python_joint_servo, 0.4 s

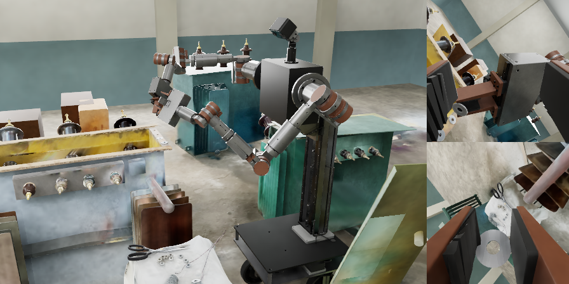R joints -3 65 25 -74 76 69 112, 608 -69 460, 42 53 -74, -64 -40 -65, 21. L joints -127 -96 102 -97 -62 51 -20, 609 30 539, 34 -93 11, -55 -10 83, 56. Camera 986 1739 978, -32 -88 -34, -94 34 0
right.servo_j([-0.045, 1.138, 0.441, -1.286, 1.326, 1.203, 1.957])
right.gripper.move(0.021)
left.servo_j([-2.224, -1.668, 1.788, -1.694, -1.074, 0.893, -0.345])
left.gripper.move(0.056)

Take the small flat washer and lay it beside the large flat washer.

right.servo_j([-0.105, 0.934, 0.250, -1.694, 0.960, 1.342, 1.763])
right.gripper.move(0.017)
